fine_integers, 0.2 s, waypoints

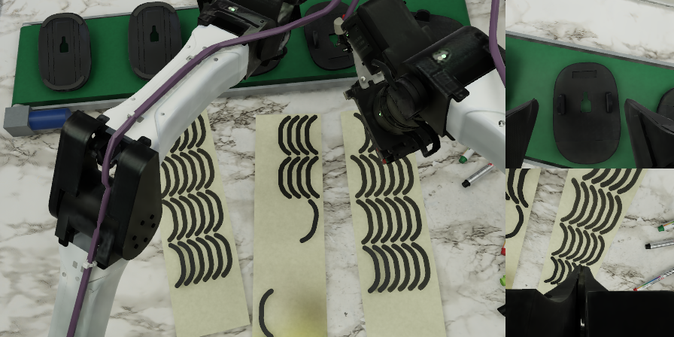R 324 -93 141, 29 13 -95, 43 -90 0, 0. L 567 106 98, 78 28 -56, 31 -95 -5, 86. Camera 4 0 852, 38 10 -92, 4 -99 -9
32439,-9327,14061,-29612,-6719,-4858,0,56740,10643,9847,-25904,-3759,-13662,8613

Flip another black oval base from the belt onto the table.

32460,-9307,14047,-29608,-6699,-4876,0,57084,10462,10496,-25436,-4272,-14317,8740
